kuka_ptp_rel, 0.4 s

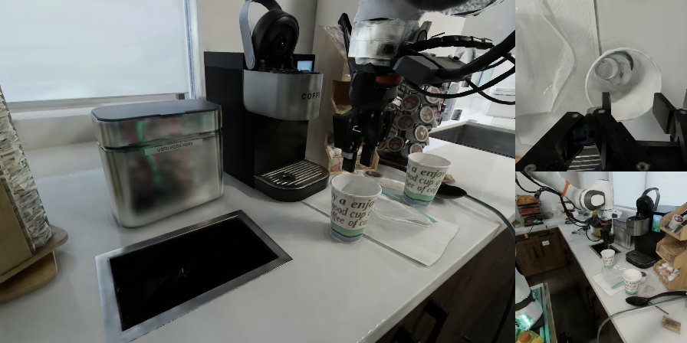R joints -1 -2 10 -129 0 127 9, 511 79 157, 0 -1 -100, 0 100 -1, 46. Camera 261 474 334, 74 -53 -42, -57 -82 3

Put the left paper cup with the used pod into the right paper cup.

PTP_REL {A1 -0.13, A2 1.02, A3 -0.08, A4 -1.14, A5 -0.25, A6 2.13, A7 -0.03}
